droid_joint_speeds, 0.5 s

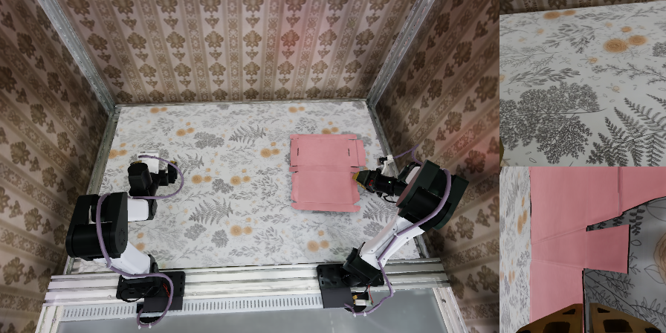R joints -40 107 54 -34 -58 -16, 323 -392 55, 56 64 -53, -10 -59 -80, 1. L joints 3 91 23 45 2 5, 393 321 84, 91 2 -41, -1 -100 -6, 93. Camera -146 25 935, 52 -3 -86, -5 -100 1

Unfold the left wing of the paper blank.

[0.10, -0.39, 0.05, -0.21, 0.12, 0.18, 1.00, 0.00, 0.00, 0.00, 0.00, 0.00, 0.00, 0.00]
